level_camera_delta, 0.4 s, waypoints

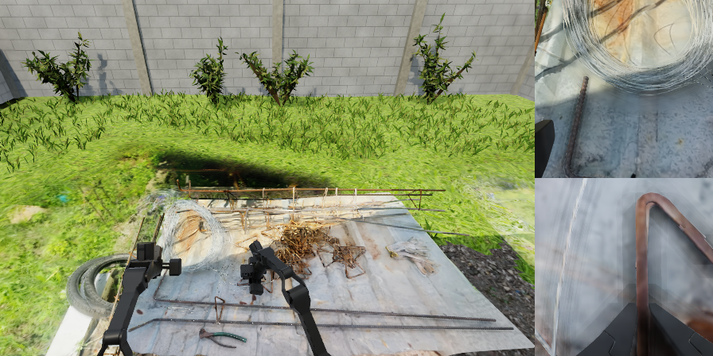R -82 1185 908, -38 92 7, -9 -11 99, 3. L -420 916 791, -2 64 77, 100 0 3, 86. Camera 1193, 0 54 84, 100 0 0

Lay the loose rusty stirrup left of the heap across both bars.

R508458472501494500497 L500500500
